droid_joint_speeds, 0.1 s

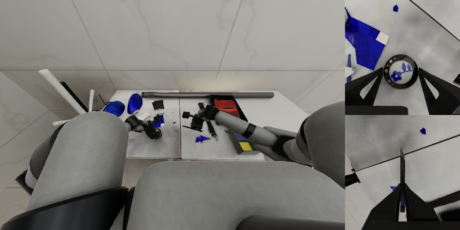R joints -23 37 -46 -116 -15 66 -55, 471 -81 96, 9 25 -96, 94 -34 0, 9. L joints -9 57 -31 -115 16 44 -31, 467 188 52, 27 -38 -89, -81 -59 1, 83. Torso joints 629. Base. Camera 64 60 650, 69 0 -72, 0 -100 0

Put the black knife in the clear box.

[0.18, 0.27, 0.20, -0.20, 0.13, 0.13, 0.06, 1.00, -0.02, -0.28, -0.11, -0.06, -0.04, 0.17, 0.10, 0.19, 0.000, 0.000, 0.000, 0.00]
